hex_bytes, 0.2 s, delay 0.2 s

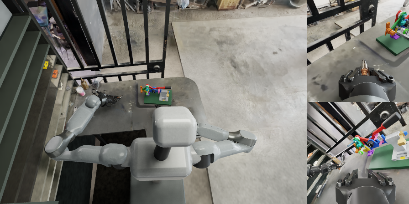R 25 1144 607, -68 34 65, 66 67 35, 26. L -286 1183 707, 44 69 58, 79 2 -61, 24. Camera 1283, 0 87 49, 100 0 0

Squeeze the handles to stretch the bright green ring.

800800800800800800B328028027FD800800800FFF
